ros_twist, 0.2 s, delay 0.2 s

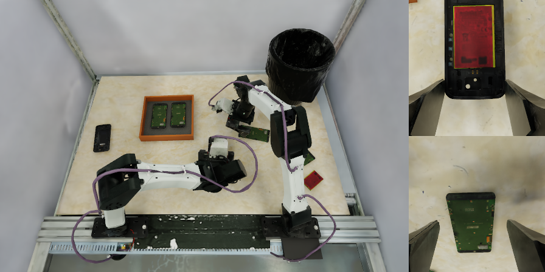R 415 -172 42, 4 19 -98, 97 -25 -1, 82. L 221 -47 84, 79 -5 -61, -7 -100 -1, 70. Camera -154 -39 966, 49 4 -87, 1 -100 -4

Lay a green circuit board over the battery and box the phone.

right_twist: {linear: {x: -0.001, y: 0.002, z: -0.025}, angular: {x: 0.00, y: 0.00, z: 0.00}}
right_gripper: {position: 0.081}
left_twist: {linear: {x: 0.000, y: 0.000, z: 0.000}, angular: {x: 0.00, y: 0.00, z: 0.00}}
left_gripper: {position: 0.057}
